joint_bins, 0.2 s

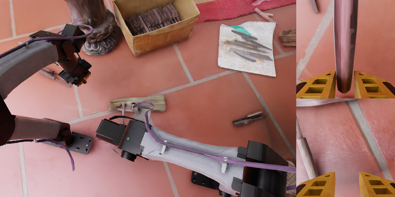R joints 83 103 74 -58 16 77, 84 26 89, 28 1 -96, 10 -99 2, 24. L joints 0 82 52 -58 -3 -66, 237 308 87, 5 5 -100, 91 -41 3, 17. Camera -5 -6 709, 35 5 -94, 24 -97 3

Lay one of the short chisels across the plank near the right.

98 98 98 129 122 123 62 92 123 123 128 125 113 0
